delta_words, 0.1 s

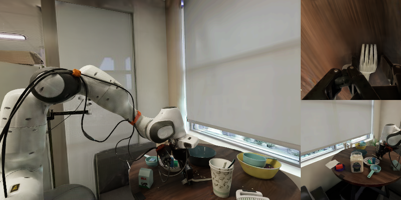R 157 404 648, 23 97 3, -14 1 99, 44. Camera 416, 0 5 100, 100 4 0

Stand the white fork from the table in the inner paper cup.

R down 2 near 1 close 40
